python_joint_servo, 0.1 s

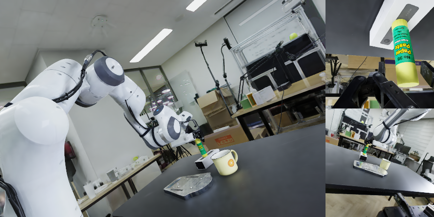R joints 21 53 -5 -95 5 190 2, 794 222 138, 66 15 -73, -22 98 0, 55. Camera -59 -473 335, 71 70 6, 65 -62 -44
arm.servo_j([0.364, 0.919, -0.086, -1.655, 0.088, 3.315, 0.034])
arm.gripper.move(0.055)

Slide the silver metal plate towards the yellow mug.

arm.servo_j([0.367, 0.908, -0.086, -1.659, 0.090, 3.322, 0.036])
